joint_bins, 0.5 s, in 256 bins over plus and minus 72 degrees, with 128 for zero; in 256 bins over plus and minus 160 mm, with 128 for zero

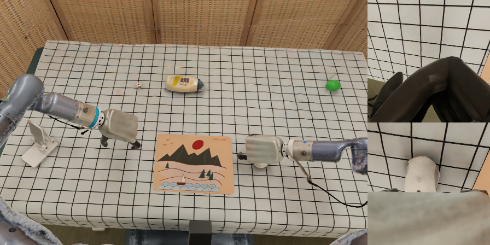R joints 52 -80 -11 -58 -130 61 -16, 379 -201 46, 25 -14 -96, -7 98 -17, 91, tips -20 78 134, -30 154 141, -36 80 97, -44 81 71, -62 81 66. L joints -34 -84 -71 -63 -119 70 278, 352 233 111, -17 25 -95, 1 -97 -26, 70, tips 3 84 133, 18 141 147, 22 76 85, 36 79 70, 53 80 66. Camera -5 27 871, 51 2 -86, 4 -100 0

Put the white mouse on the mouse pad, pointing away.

117 111 128 162 127 146 135 218 128 128 128 128 128 128 128 128 128 128 128 128 128 128 128 128 128 128 128 128 128 128 189 128 128 128 128 128 128 128 128 128 128 128 128 128 128 128
